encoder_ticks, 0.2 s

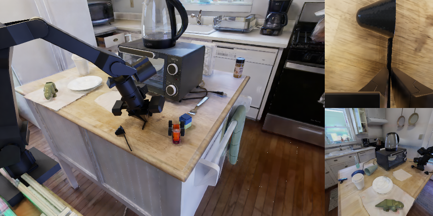R joints -31 105 67 -32 -1 -47, 345 -204 18, 30 -16 -94, 25 -94 24, 2. Camera -83 -542 419, 71 44 -55, 51 -86 -2
1697,3243,2814,1679,2038,1510,2

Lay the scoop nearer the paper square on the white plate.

1697,3243,2814,1679,2038,1510,0
